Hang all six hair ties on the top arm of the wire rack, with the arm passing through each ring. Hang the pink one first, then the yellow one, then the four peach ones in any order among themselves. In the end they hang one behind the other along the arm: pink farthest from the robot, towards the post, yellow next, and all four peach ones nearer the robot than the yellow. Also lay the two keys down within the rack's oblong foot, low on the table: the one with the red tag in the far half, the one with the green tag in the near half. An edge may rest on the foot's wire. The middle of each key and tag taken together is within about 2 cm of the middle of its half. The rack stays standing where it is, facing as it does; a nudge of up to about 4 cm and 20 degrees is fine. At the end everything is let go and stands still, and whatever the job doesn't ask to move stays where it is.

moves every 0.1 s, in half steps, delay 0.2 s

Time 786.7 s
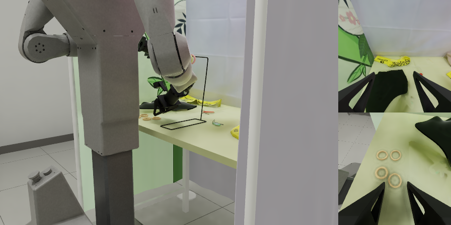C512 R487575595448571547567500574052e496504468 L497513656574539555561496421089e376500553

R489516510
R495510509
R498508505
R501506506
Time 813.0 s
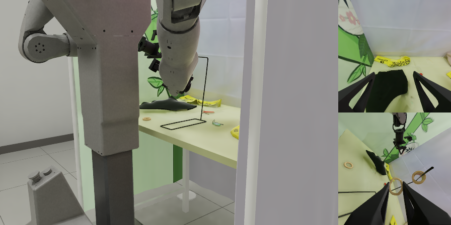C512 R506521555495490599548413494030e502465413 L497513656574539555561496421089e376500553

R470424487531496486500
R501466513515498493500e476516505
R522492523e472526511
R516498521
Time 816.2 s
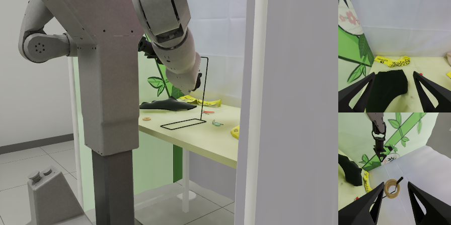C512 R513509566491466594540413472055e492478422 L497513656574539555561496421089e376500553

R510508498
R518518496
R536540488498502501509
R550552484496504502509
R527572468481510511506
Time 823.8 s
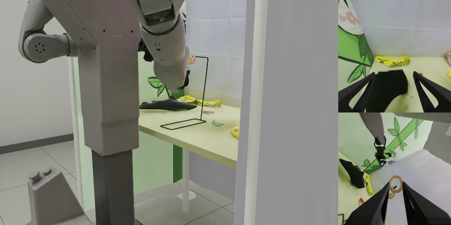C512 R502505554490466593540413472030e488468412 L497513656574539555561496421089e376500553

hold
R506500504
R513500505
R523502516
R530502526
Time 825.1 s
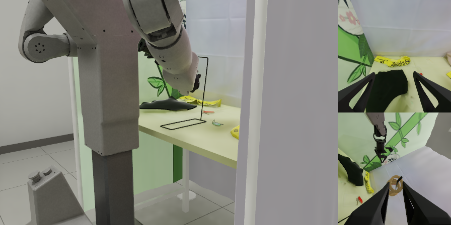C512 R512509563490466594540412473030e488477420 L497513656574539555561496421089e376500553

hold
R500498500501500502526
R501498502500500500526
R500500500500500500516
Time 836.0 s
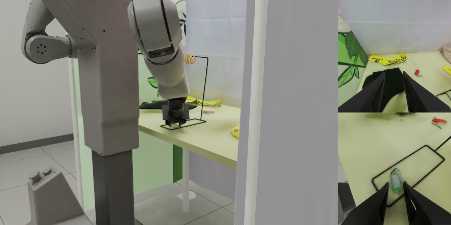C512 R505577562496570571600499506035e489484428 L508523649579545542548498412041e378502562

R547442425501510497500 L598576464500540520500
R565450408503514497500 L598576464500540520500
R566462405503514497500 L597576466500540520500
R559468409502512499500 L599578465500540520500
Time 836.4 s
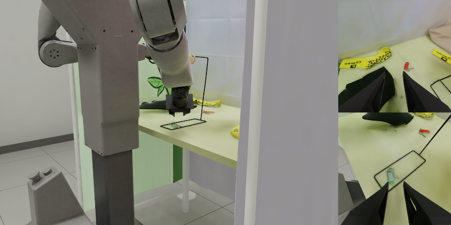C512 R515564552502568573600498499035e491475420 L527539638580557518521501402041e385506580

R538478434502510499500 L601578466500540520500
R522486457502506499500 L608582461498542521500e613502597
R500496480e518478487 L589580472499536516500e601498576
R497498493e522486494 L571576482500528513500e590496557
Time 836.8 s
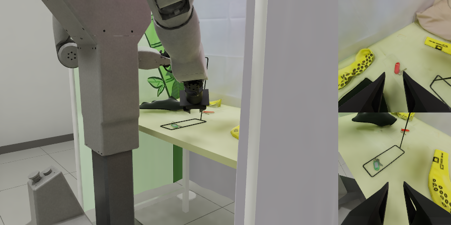C512 R525560538509566574600496492035e495464411 L544555628574567495493500400041e401508597

L544566500502514508500e561496531
R506498499 L519546509
R507498501 L506526499
R504498500 L498526496
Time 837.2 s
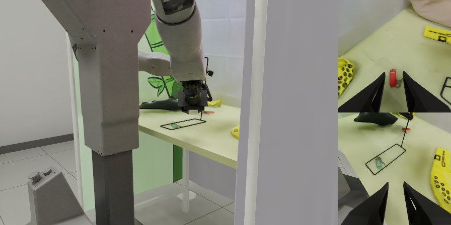C512 R523560537507567574600497493035e497462410 L552565627570570489484500401041e411507603

R504498500e515494500 L499512498
Re515494500
hold
hold
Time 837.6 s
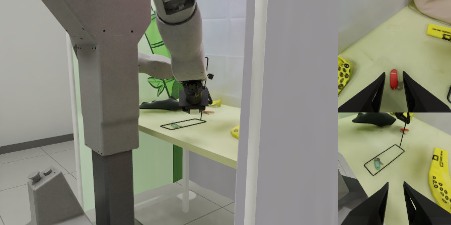C512 R525559538508567574600497492035e498462410 L552569627570571488484500401041e412508603

hold
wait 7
L498510501
L496522502
L496532500
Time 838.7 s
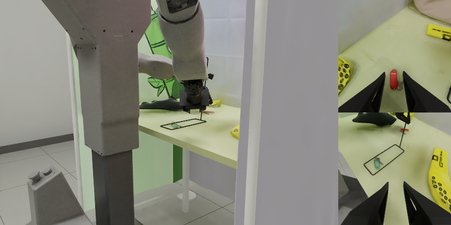C512 R525559537508567574600497492035e499462410 L552569627570570488484500401041e412508603

L496532500
L497528499
L499524498
L500522500
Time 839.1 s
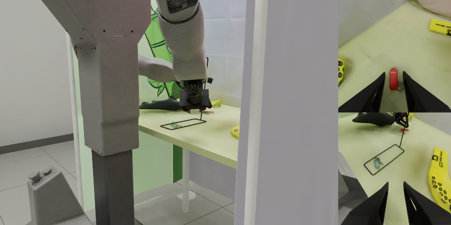C512 R525559537508567574600497492035e499462410 L551576627570571488484500401041e413508602

L500522500
L500514500
L501508502
L503506501
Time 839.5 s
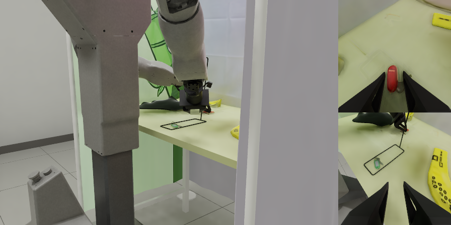C512 R525559537508567574600497492035e499462410 L550579627570571488484499401041e413508602

L500508500
L500510500
L500500500
L500500500
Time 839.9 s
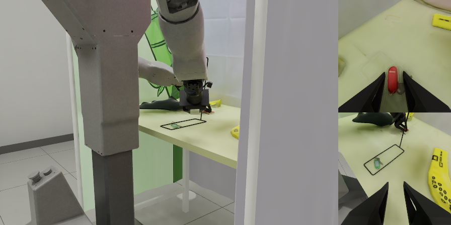C512 R525559537508567574600497492035e499462410 L551579627570570488484500401041e414508602

L500492500
L498492501
L500492500
hold
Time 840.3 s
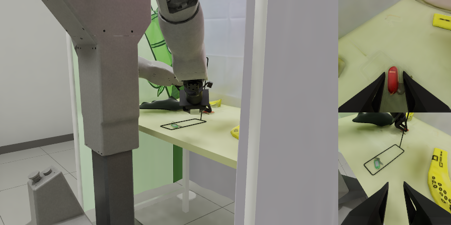C512 R525559537508567574600497492035e499462410 L551577627570570488484500401041e414508602

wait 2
L499506503
L499510503
L498508501499500498473
L500504500499500498473
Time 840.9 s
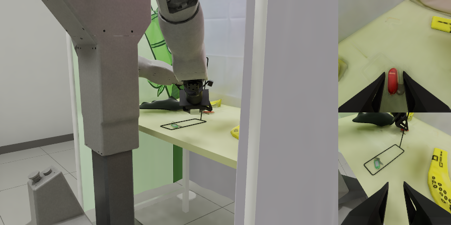C512 R525559537508567574600497492035e499462410 L551578627570571488484500401041e414508602

L500500500500500500484
L500498500500500500492
L500498500500500500492
L500500500500500500492
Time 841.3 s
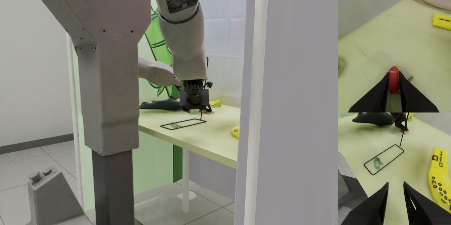C512 R525559537508567574600497492035e499462410 L551579627570570488484500401022e414508602

L501488502
L500474500
L491452491
L484440483500504500490
L452460454500510500490
L429480432500512500490
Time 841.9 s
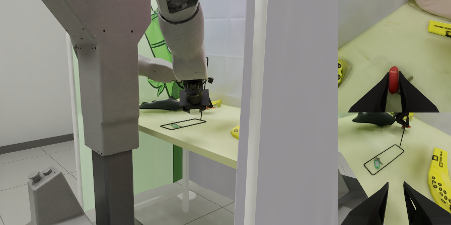C512 R525559537508567574600497492035e499462410 L551570625571570488483500401022e409508601

L412500409499514503490
L408510391500516504490
L428508388499514503490
L449502389500512500490
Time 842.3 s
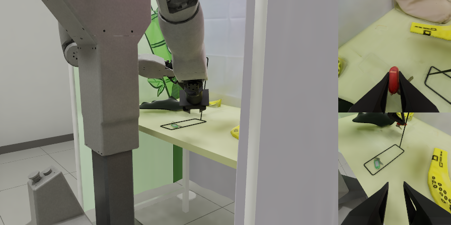C512 R525559537508567574600497492035e499462410 L538567610570569482474500403022e397507598

L477504383500510500490
L500502377500510500490
L508512404498506501490
L504520432
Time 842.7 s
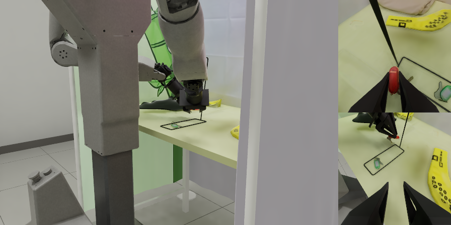C512 R525559537508567574600497492035e499462410 L530569587567571477467501406022e388507592

L497524470
L493524490
L495514494
L498506496
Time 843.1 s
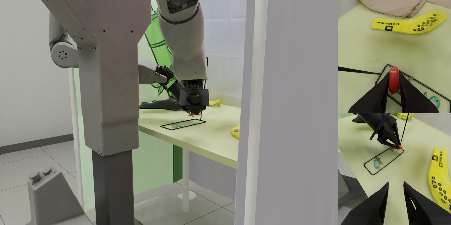C512 R525559537508567574600497492035e499462410 L531572578567570475466500406022e390507587

hold
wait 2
L497510503
L493520508
L492526506
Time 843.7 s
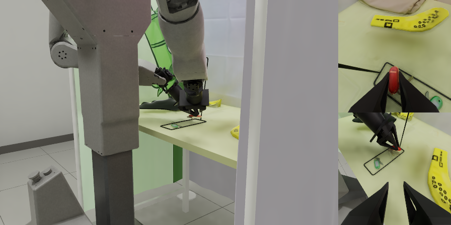C512 R525559537508567574600497492035e499462410 L531573578567570475465500406022e389507587

L493524503
L497516503
L499510503
L501504502
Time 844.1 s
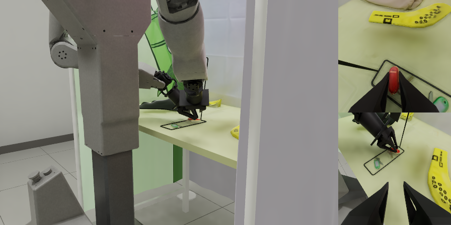C512 R525559537508567574600497492035e499462410 L530577579566570475465500406022e389507587

L501504502
hold
hold
hold
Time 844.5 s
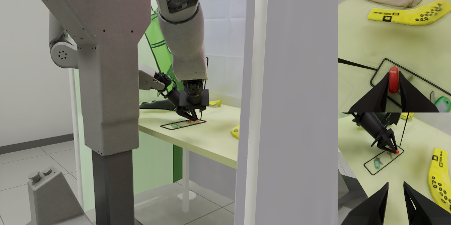C512 R525559537508567574600497492035e499462410 L529578579566571475465500406022e389507587

hold
R500500500500500500540 L502498499500500500514
R500500500500500500540 L500500500500500500514
R500500500500500500540 L500500500500500500511
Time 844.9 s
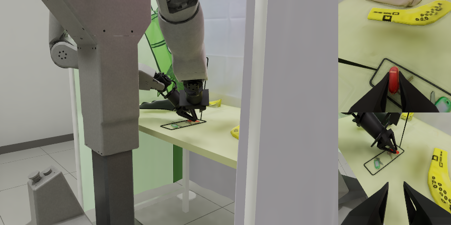C512 R525559537508567574600497492058e499462410 L529578578566571475465500406029e390507587

R500500500500500500523
R500500500500500500511
hold
hold
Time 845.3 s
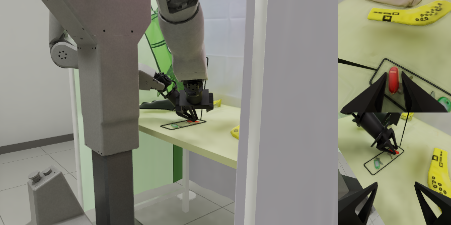C512 R525559537508567574600497492088e499462410 L529578578566571475465500406035e390507587

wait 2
L495486503
L489474505
L472446511499502498540
L448432517500500500540
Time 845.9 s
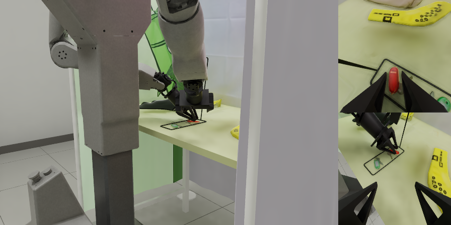C512 R525559537508567574600497492088e499462410 L530575579567570475465500406035e387507587

L420428526501500502540
Re518494501 L403434529501502502522
Re520494500 L417456521499502503510
L439476515
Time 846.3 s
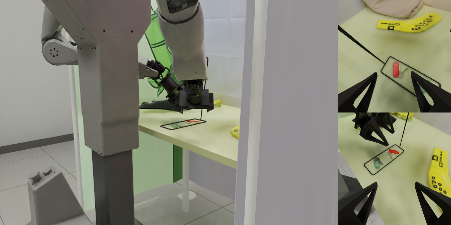C512 R524560538509567574600497491088e499461410 L519560584568569476466501406088e377503590

R506498499 L470492501
L490494493
L498498496
hold
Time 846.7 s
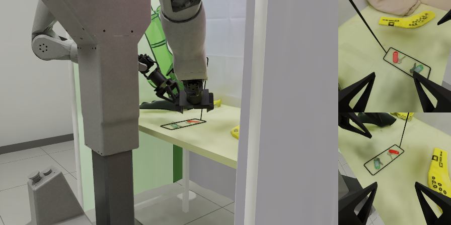C512 R525559537508567574600497492088e501461410 L510558587567570476466500406089e367499593

hold
hold
hold
hold
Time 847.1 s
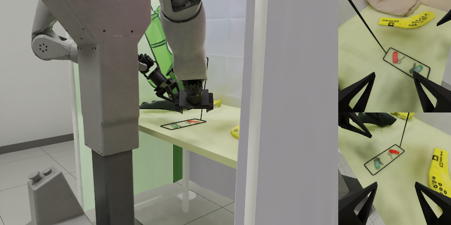C512 R525559537508567574600497492088e501461410 L510558586567570476466500406089e367499593

hold
hold
hold
hold
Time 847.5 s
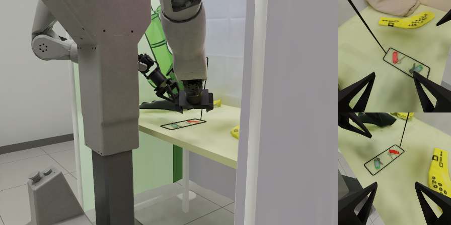C512 R525559537508567574600497492088e501461410 L510558586567570476466500406089e367499593

hold
hold
hold
hold
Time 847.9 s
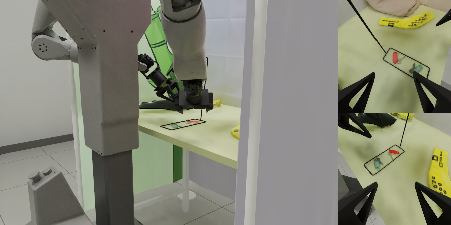C512 R525559537508567574600497492088e501461410 L510558586567570476466500406089e367499593

hold
hold
hold
hold
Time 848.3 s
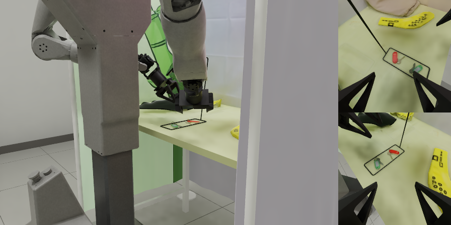C512 R525559537508567574600497492088e501461410 L510558586567570476466500406089e367499593

done
